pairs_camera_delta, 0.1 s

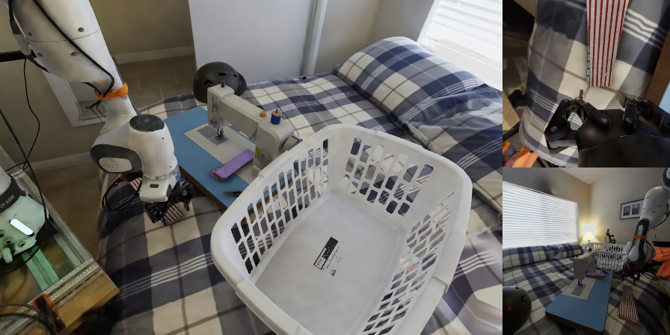R -233 150 815, -1 73 69, 72 -47 51, 75. Camera 732, 2 -71 -70

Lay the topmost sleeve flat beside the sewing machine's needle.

position x=+2 y=-3 z=+7 rotation rx=+0.9 ry=+0.1 rz=+0.7
